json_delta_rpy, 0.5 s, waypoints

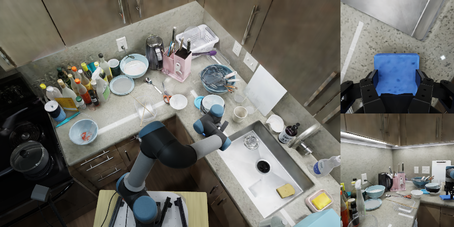R 499 -396 35, -1 -3 -100, -82 57 -1, 60. Camera -182 -126 1450, 51 0 -86, 0 -100 0

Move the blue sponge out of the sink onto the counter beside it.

{"arm": {"position": {"x": -0.8, "y": 0.6, "z": -10.8}, "rotation": {"roll": 0.3, "pitch": 0.4, "yaw": 0.0}, "grip": 1.00}}
